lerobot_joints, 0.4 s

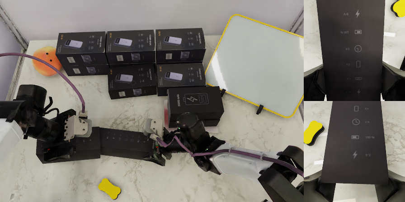R joints 41 94 35 29 -39 -18, 220 26 77, 8 92 -37, 100 -9 -3, 58. L joints 0 75 60 -70 25 79, 218 263 128, 6 -43 -90, -99 -16 1, 74. Camera -14 -11 850, 46 2 -89, 1 -100 -2
{"right_j1.pos": 41.0, "right_j2.pos": 94.1, "right_j3.pos": 35.3, "right_j4.pos": 28.7, "right_j5.pos": -39.3, "right_j6.pos": -18.4, "right_grip.pos": 67, "left_j1.pos": 0.0, "left_j2.pos": 75.4, "left_j3.pos": 59.7, "left_j4.pos": -69.8, "left_j5.pos": 25.1, "left_j6.pos": 79.5, "left_grip.pos": 86}

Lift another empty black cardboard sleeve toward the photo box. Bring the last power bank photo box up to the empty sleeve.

{"right_j1.pos": 41.1, "right_j2.pos": 93.8, "right_j3.pos": 35.2, "right_j4.pos": 29.7, "right_j5.pos": -39.4, "right_j6.pos": -18.3, "right_grip.pos": 52, "left_j1.pos": 5.2, "left_j2.pos": 76.8, "left_j3.pos": 56.4, "left_j4.pos": -66.3, "left_j5.pos": 33.7, "left_j6.pos": 85.2, "left_grip.pos": 84}
